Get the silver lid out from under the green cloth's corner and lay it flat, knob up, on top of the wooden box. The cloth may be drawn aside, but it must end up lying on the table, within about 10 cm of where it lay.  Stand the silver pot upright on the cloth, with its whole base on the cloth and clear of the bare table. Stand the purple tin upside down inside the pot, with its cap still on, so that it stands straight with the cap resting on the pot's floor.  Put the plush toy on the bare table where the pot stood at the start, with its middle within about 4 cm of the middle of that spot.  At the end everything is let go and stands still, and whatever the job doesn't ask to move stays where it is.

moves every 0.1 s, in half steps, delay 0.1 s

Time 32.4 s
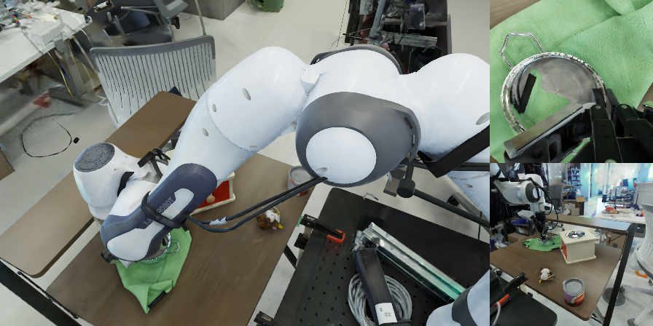C547 R435699357499600500437500422007e532567336

R507504503
R507504503
R507504503501498498536
R507504503501498498536
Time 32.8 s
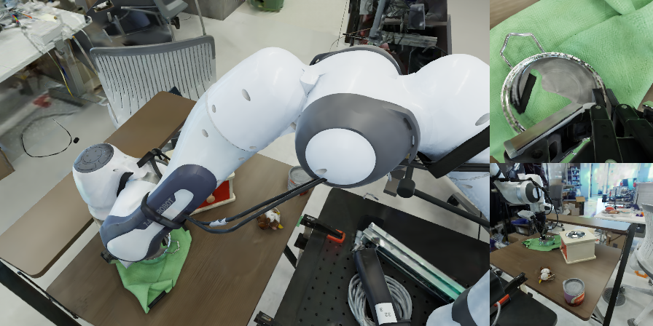C547 R435700357500600500437500423010e532568336

R506482502500498500533
R500452500500500500524
R511434505499502502540
R529424508499506502540
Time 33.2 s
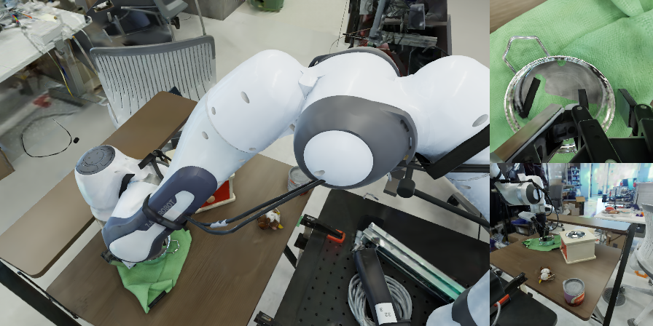C547 R436700358501600501437501423040e532568336

R576430521497514501540
R622438530498522499531
R659448539497532501523
R680452541497538503514
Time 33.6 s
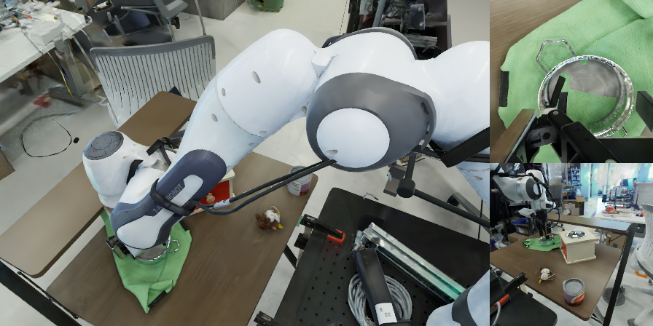C547 R443695363502600502432502427075e536561337

R691454537496544505506
R694456534498548506500
R694456530498552506500
R691456526498552506500
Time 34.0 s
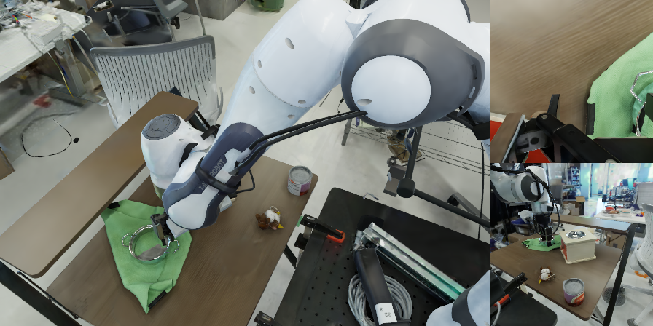C547 R468695374503600501418503443085e545549340

R686456527498550506500
R684458528500548506500
R673458527500542506500
R663460525500538506500
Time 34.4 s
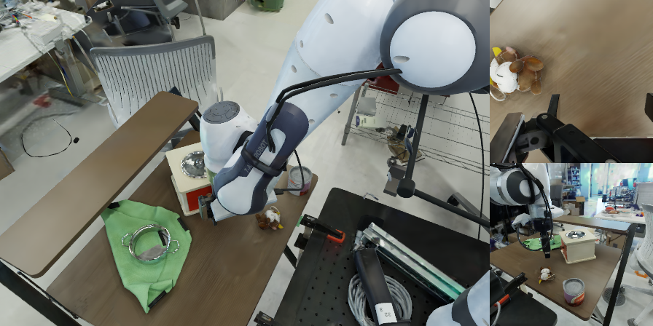C547 R498694383504600500405503468085e556539342

R626460514501528509500
R595462506501520509500
R555464493501510509500
R526468485501504507500
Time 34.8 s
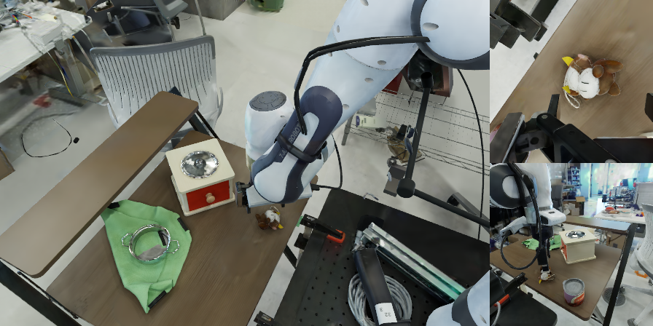C547 R514692388503600500402503480085e563535343

R510470482501500507500
R503472484501498507500
R500474485500498506500
R500474485500498506500
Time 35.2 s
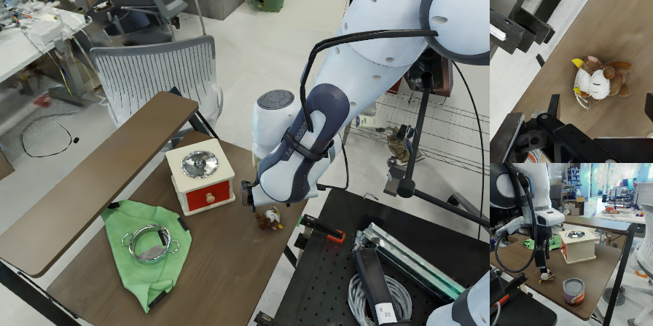C547 R516692388503600500402503482085e564534342

R500476485
R501480487
R501488492
R501496498
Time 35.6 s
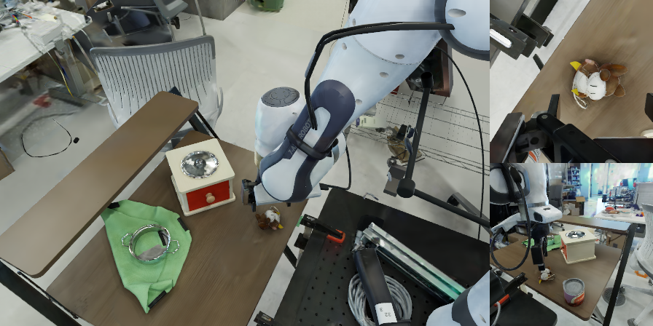C547 R516689386500600500402500481085e566531341

hold
R500506504
R498506504
R498506504
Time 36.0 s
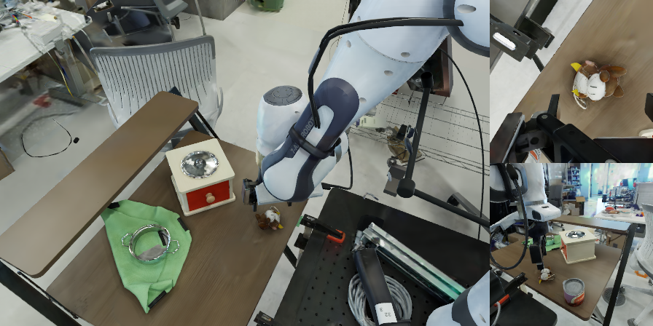C547 R516688385500600500402500480085e567531340

R497506503
R497506503
R497506503
R497506503
R497506503
R497506503
R496504505
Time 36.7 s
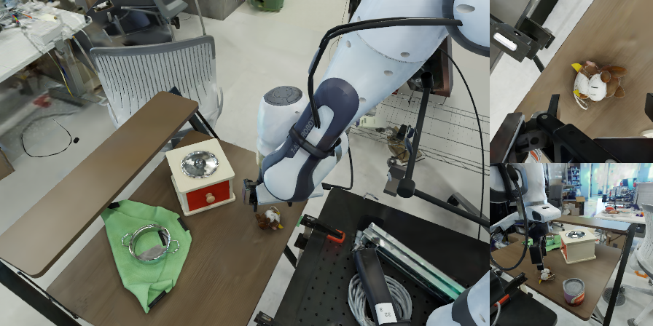C547 R516688385500600500402500481085e567531340

R497502503
hold
hold
hold
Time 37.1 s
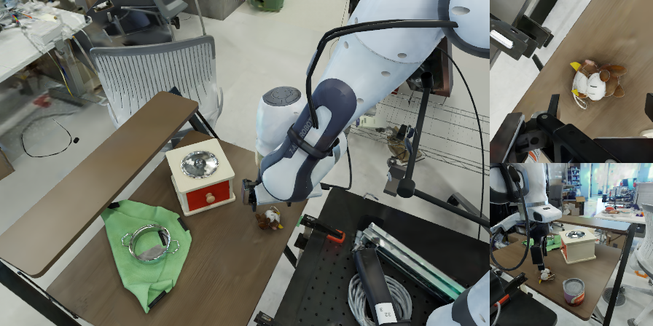C547 R516689386500600500402500481085e566531341

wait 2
R496522505
R492546509
R492570509
R492586508
R498582504
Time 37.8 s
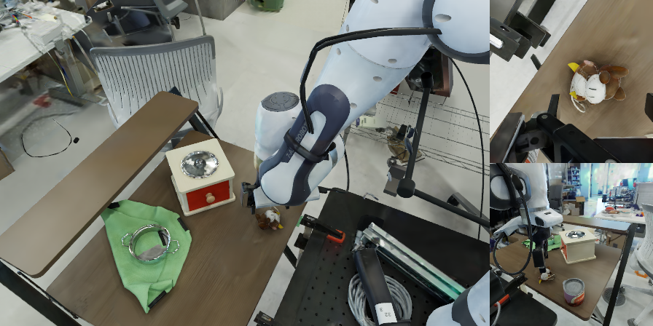C547 R515693386500600500402500480085e564534343

R502568501
R503542503
R502520505
R501504507
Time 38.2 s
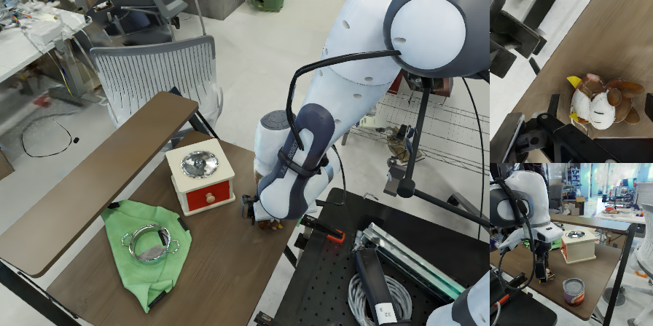C547 R515703385500600499402500480085e559541348

R501498507
R501496507
R502498505
R503498503503500499460
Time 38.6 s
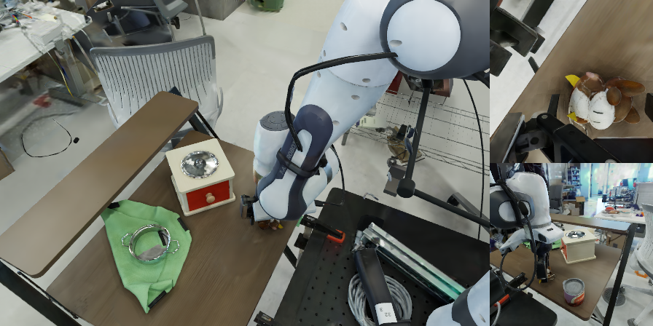C547 R515704386500600499402500481085e558542348

R504498502503500499460
R501498498501500498460
R500498496500500500460
R500498496500500500460
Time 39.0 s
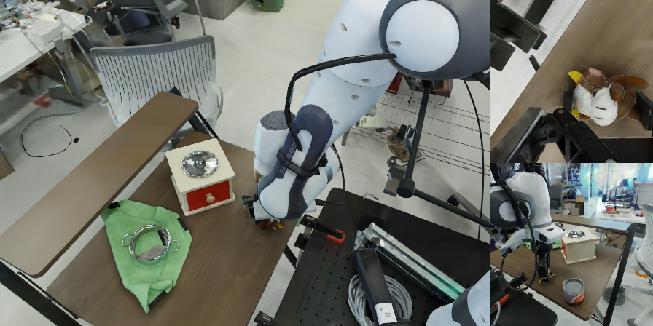C547 R515704387500600500402500481058e558542348

R502498496500500500460
R502482496500500500460
R502464496500502500460
R503452497500502500460
